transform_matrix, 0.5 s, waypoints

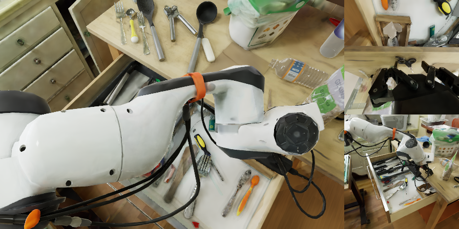R 748 -480 233, 54 9 -84, -13 99 2, 77. Camera 333 -448 850, 34 30 -89, 65 -76 0
matrix: -0.831 -0.127 0.542 0.748 -0.096 0.992 0.086 -0.480 -0.549 0.019 -0.836 0.233; gripper: 0.077

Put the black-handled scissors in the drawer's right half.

matrix: -0.825 -0.118 0.553 0.754 -0.094 0.993 0.071 -0.486 -0.558 0.007 -0.830 0.224; gripper: 0.037
